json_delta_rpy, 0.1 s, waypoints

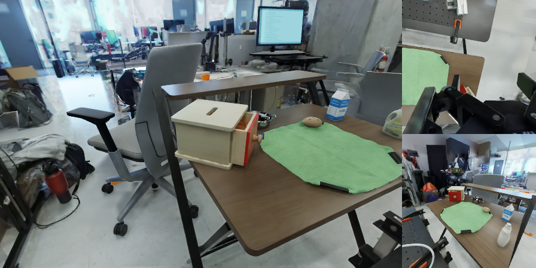R 372 147 404, -10 22 -97, -25 94 24, 89. Camera 265 454 281, 84 -31 -46, -36 -93 -2

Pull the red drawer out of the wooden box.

{"arm": {"position": {"x": 35.2, "y": 7.9, "z": -50.0}, "rotation": {"roll": -0.2, "pitch": -3.0, "yaw": 3.7}}}
